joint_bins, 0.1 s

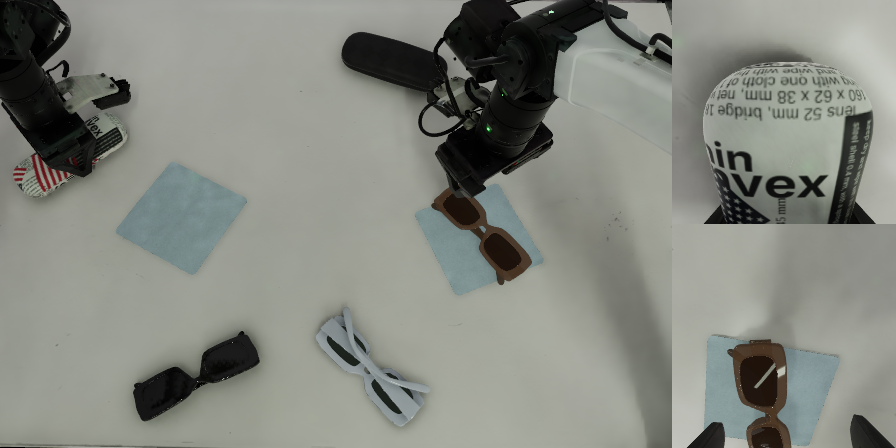R joints 30 126 107 -67 1 -3, 385 -181 86, 7 2 -100, 55 -83 2, 71. L joints -5 138 112 -65 1 43, 458 361 20, -1 -1 -100, -75 -66 2, 58. Camera 2 -2 712, 45 0 -89, 0 -100 0

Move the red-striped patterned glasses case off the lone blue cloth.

128 128 128 128 128 128 187 128 128 128 128 128 128 142
